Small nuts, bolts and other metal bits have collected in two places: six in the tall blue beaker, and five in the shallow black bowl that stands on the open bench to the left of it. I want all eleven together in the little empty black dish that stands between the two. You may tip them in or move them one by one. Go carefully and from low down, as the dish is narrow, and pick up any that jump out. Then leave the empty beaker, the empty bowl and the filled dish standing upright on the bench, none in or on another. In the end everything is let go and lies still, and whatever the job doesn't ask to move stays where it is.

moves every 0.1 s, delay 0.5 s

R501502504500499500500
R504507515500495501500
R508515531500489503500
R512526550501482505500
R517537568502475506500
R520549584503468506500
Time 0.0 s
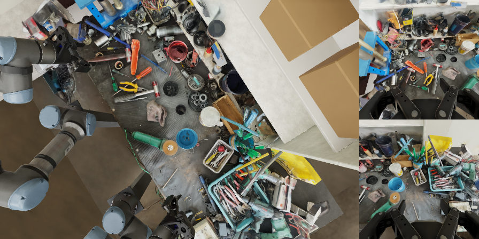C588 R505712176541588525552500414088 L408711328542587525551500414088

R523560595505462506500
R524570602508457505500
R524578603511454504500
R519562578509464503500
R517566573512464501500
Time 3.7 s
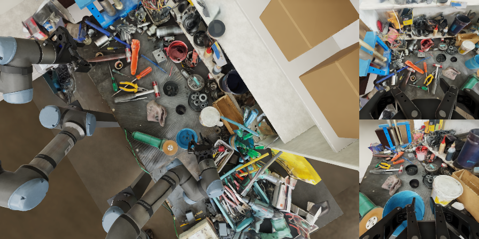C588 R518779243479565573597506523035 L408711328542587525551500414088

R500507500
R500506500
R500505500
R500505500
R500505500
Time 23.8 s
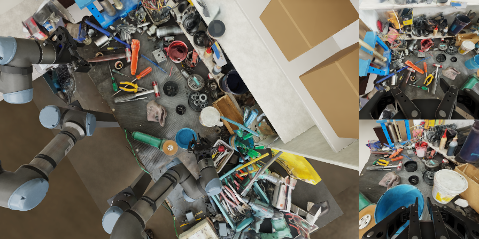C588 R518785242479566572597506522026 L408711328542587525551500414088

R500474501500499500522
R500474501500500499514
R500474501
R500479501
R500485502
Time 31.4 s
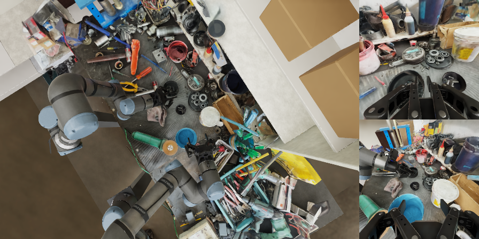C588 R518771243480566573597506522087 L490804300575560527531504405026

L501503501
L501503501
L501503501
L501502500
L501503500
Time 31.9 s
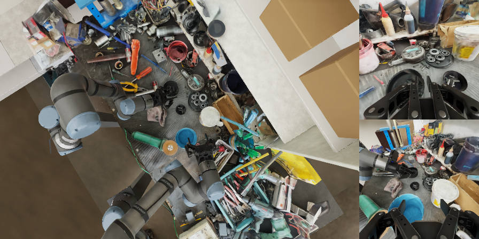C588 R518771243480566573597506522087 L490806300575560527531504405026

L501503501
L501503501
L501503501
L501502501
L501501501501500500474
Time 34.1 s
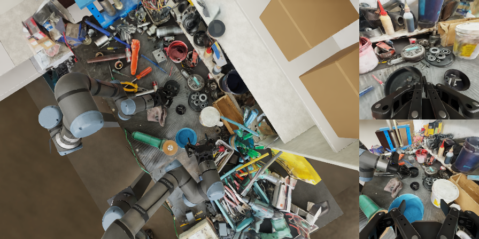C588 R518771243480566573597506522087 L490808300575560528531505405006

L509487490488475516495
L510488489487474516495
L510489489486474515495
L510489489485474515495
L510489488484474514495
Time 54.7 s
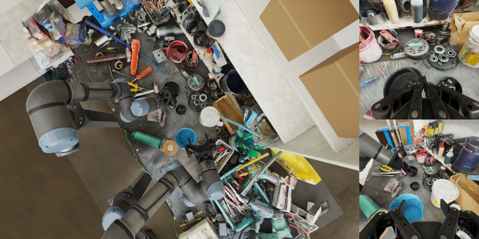C588 R518771243480566573597506522087 L492803299555578529546501411006

L497505501504506494494
L498505501503505495494
L498505500502503496494
L498504500502502497494
L498504500502502498494
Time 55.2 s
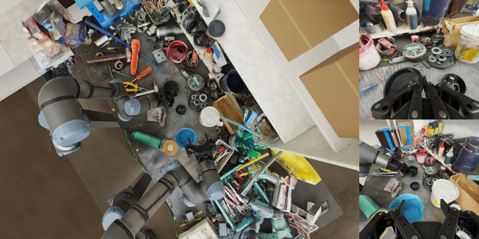C588 R518771243480566573597506522087 L491805299567569528537503407006

L498504500502502498494
L498504500501502498494
L499504500
L499504500
L499504500
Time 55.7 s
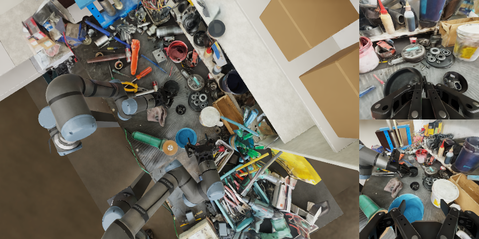C588 R518771243480566573597506522087 L491806300572564527533504406006

L499504500
L499504500501501499494
L499504500
L499503500
L499502500
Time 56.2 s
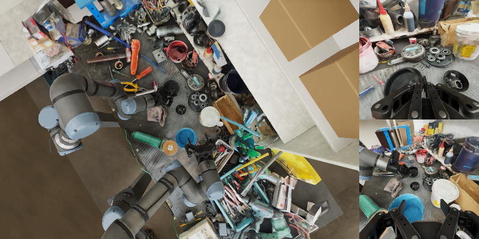C588 R518771243480566573597506522087 L490807300573562527531504405006

hold
hold
hold
hold
L499501499500500501520
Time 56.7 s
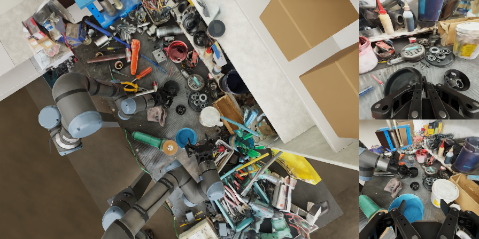C588 R518771243480566573597506522087 L490808300574562527531504405006

L499500500500500501520
L499500500500500501520
L500499500500500500520
L501494500500500499512
L501490500
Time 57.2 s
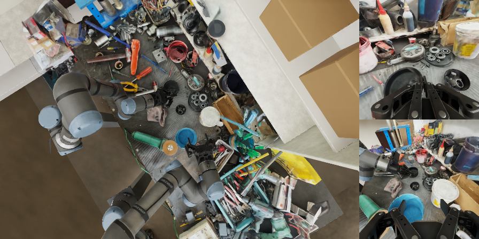C588 R518771243480566573597506522087 L490808300574561527530505405006

L501485500500500499540
L501482500500500500540
L501479500500500500540
L501478500500500500540
L500477500500500500540
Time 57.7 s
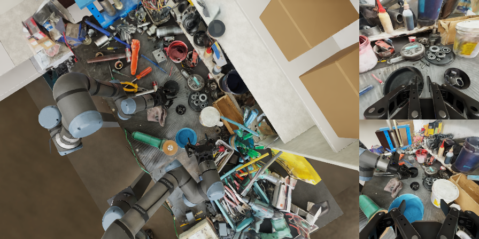C588 R518771243480566573597506522087 L490809300574562526530505405026

L500476500500500500536
L500476500500500500522
L500476500500500500522
L500476500500500499515
L501476500
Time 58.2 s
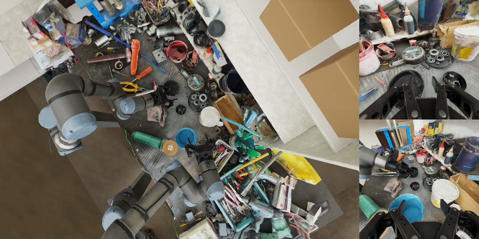C588 R518771243480566573597506522087 L490804300574562526530505405059

L501476500
L501475500
L501475500
L501475500
L501475500
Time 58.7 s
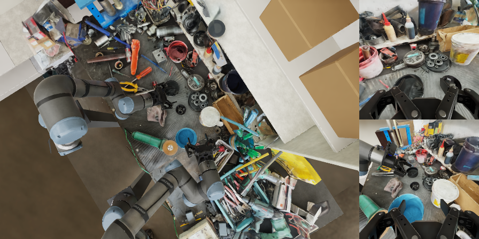C588 R518771243480566573597506522087 L490797300574562526530505405088

L501475500
L501480500
L501486500
L501491500
L501495500
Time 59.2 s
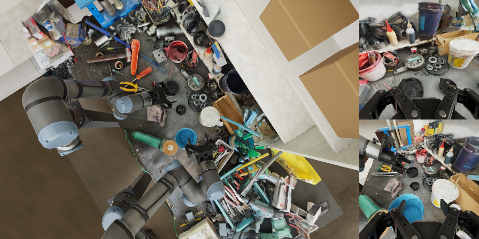C588 R518771243480566573597506522087 L490790300574562526530505405088

L501496501
L501497501
L501498501
hold
hold
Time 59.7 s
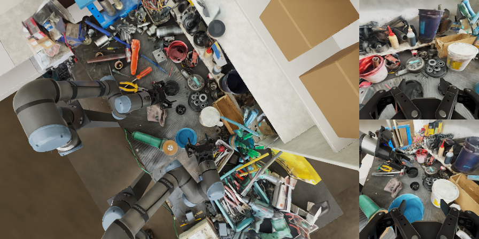C588 R518771243480566573597506522087 L490785300574562526530505405088

hold
hold
hold
hold
hold
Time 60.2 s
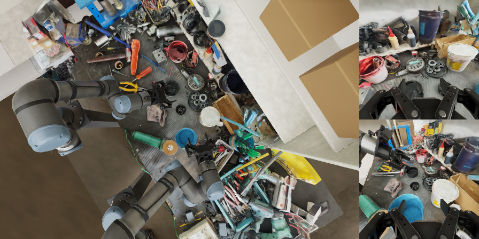C588 R518771243480566573597506522087 L490784300574561526530504405088

hold
hold
hold
hold
hold
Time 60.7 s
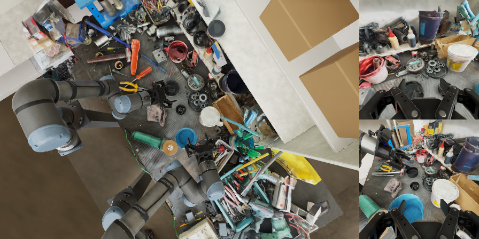C588 R518771243480566573597506522087 L490784300575561526530504405088

hold
hold
hold
hold
hold
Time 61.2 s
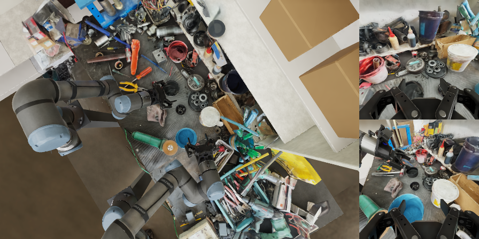C588 R518771243480566573597506522087 L490784300574561526530504405088

done
